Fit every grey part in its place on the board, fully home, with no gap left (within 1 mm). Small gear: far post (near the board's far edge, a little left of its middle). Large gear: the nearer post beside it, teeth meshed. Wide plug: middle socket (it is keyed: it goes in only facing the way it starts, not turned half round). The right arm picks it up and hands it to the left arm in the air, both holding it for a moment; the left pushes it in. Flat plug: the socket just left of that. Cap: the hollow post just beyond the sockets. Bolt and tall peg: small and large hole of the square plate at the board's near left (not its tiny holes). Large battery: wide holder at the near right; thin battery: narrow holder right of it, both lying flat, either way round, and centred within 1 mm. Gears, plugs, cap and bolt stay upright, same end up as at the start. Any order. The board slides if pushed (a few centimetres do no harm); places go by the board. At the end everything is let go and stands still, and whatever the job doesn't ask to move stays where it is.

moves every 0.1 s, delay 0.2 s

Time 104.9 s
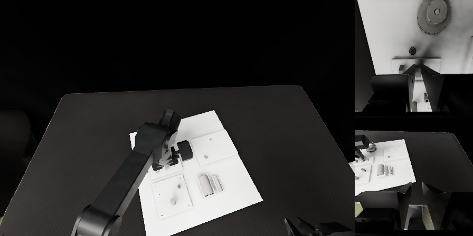C557 R565618252495570571600500506023 L484646294497600508595500530009

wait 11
L500502500
L499506500
L500505500
L500503500
L499500500499499500514
L500498500499499500510
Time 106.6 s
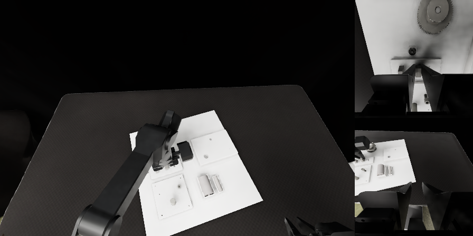C557 R565618252495570571600500506023 L484647294498600508595500530009

L500499500500500500509
hold
L500494499
L499488499
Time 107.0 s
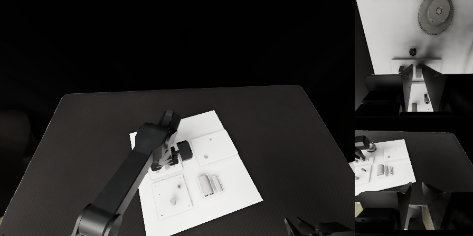C557 R565618252495570571600500506023 L484647294497600508595500531018

L500487500
L500490500500500500522
L501490500500500500522
L500495500500500500510
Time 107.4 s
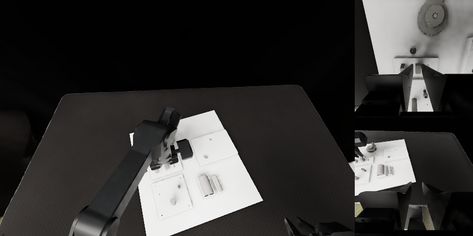C557 R565618252495570571600500506023 L484643294497600508595500531023

L500498500
hold
hold
hold
